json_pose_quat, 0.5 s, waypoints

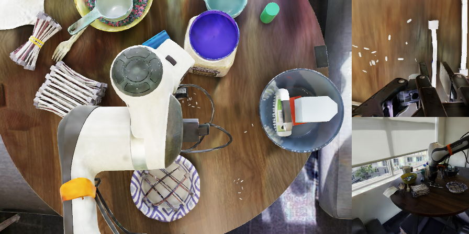R 698 0 19, -1 -1 -100, -8 100 -1, 21. Camera 614 -64 852, 5 3 -100, 0 -100 -3
{"arm": {"position": [0.698, 0.000, 0.019], "rotation": [0.003, 0.040, -0.999, 0.003], "gripper": 0.021}}

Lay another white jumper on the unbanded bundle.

{"arm": {"position": [0.699, 0.004, 0.004], "rotation": [0.001, 0.051, -0.999, -0.001], "gripper": 0.020}}
